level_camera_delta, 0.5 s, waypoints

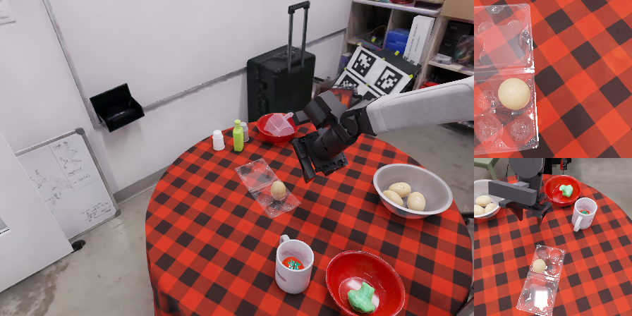R 181 552 596, -20 83 53, 92 -2 39, 57. Camera 699, -3 63 78, 100 5 0

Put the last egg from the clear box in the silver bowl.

R449514508507503506499
